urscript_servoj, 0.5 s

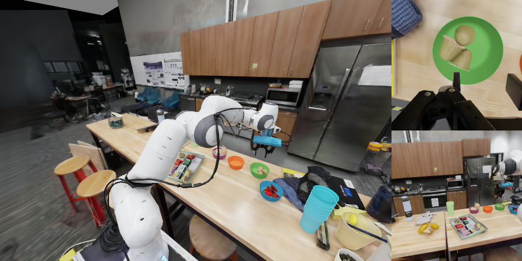R joints -19 39 -6 -74 5 114 -34, 681 -297 151, 1 0 -100, -12 99 0, 55. Camera -127 -335 701, 75 49 -44, 52 -85 -5
servoj([-0.3375, 0.6755, -0.1093, -1.2864, 0.0948, 1.9966, -0.5871])
rq_move(96)

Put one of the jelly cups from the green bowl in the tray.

servoj([-0.3459, 0.7359, -0.1070, -1.1843, 0.0972, 1.9375, -0.5879])
